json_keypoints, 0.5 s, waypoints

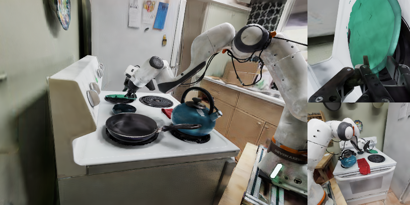R 802 224 52, 75 -13 -65, -64 12 -76, 34. Camera 104 813 320, 59 -74 -32, -75 -65 13
{"arm": {"points": [711.7, 240.6, 129.3, 819.0, 221.2, 72.3, 784.4, 227.7, 30.9]}}

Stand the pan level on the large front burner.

{"arm": {"points": [540.3, 327.9, 220.6, 637.0, 309.1, 146.9, 596.6, 316.7, 111.8]}}
